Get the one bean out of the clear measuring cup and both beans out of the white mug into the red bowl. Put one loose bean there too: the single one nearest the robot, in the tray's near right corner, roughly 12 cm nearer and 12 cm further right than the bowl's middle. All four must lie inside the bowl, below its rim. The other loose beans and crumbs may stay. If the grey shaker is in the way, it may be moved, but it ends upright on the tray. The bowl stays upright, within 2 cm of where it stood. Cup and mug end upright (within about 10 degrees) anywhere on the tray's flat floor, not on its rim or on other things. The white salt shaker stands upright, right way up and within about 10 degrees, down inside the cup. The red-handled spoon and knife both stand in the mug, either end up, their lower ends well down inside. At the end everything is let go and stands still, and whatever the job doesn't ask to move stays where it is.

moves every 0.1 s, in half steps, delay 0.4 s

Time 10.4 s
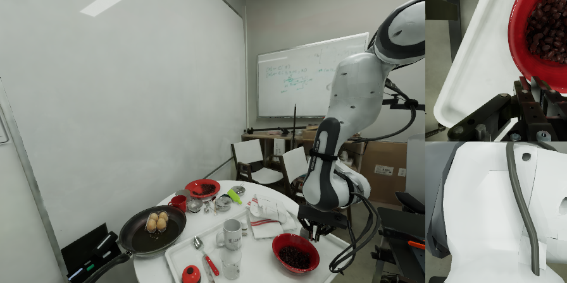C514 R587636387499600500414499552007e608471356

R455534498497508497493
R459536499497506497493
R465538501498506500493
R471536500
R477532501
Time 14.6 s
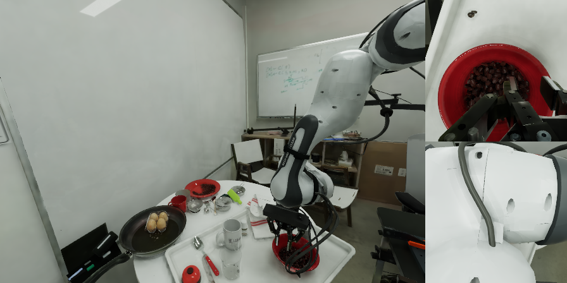C514 R555635381488598487418497557030e601474352

R403488485463500531500
R409492486465500529500
R426496490471500522500
R438498493475500519500
R446496492478500516500
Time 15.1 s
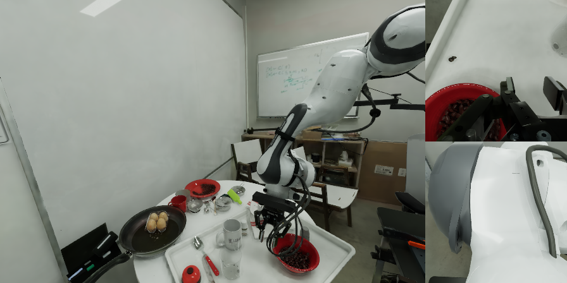C514 R539629378472590466417495556036e608476361

R450494493481500514500
R458494495483500513500
R468494497485502511500
R474494496486502509500
R478494497486502509500
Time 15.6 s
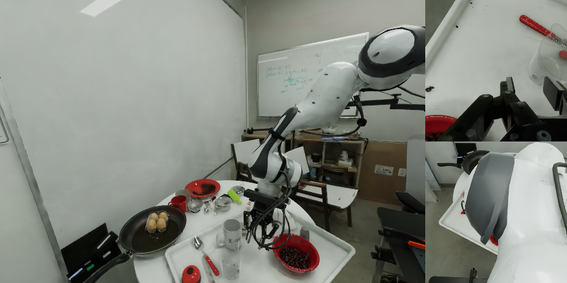C514 R527628376461580454418493556036e610483368

R478492497488500508500
R478492497488500508500
R480492498488500508500
R486494499490500506500
R492496500491502504500
